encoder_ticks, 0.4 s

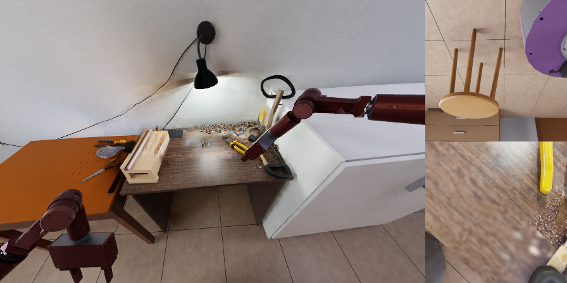R joints 42 67 -24 -79 104 51 5, 693 -166 116, 28 30 -91, 72 -69 0, 92. L joints 37 56 -52 -114 -70 127 -59, 297 399 -34, -49 0 -87, 1 -100 -1, 92. Base. Camera 258 -2 605, 72 1 -69, -1 -100 -2
2526,2809,1780,1154,3231,2627,2109,92,2475,2682,1452,751,1255,3488,1371,92,0,0,2048

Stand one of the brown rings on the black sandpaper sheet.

2526,2809,1779,1154,3231,2627,2108,92,2315,2739,1573,799,1259,3377,1355,92,0,0,2048
